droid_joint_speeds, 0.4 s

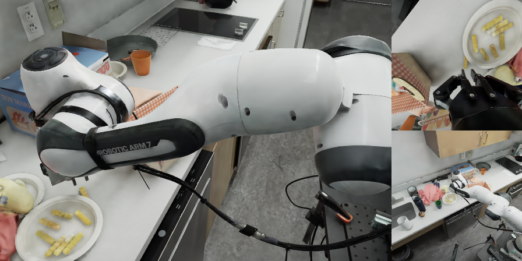R joints 23 60 -35 -57 25 118 40, 818 33 260, 16 -12 -98, 70 71 3, 24. Camera 446 450 819, 16 -75 -65, -98 -21 0

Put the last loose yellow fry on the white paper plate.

[-0.01, 0.01, 0.01, 0.03, 0.00, -0.02, 0.01, 0.72]
